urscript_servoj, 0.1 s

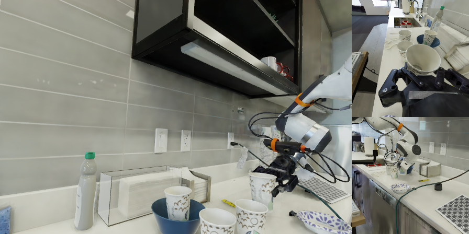R joints -23 15 -14 -118 55 95 39, 508 -112 129, 19 83 -52, 98 -20 4, 78. Camera 237 531 316, 75 -65 7, -66 -75 6
servoj([-0.3967, 0.2670, -0.2372, -2.0575, 0.9559, 1.6590, 0.6817])
rq_move(30)

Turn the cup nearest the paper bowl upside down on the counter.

servoj([-0.4001, 0.2776, -0.2410, -2.0412, 0.9183, 1.6207, 0.7092])
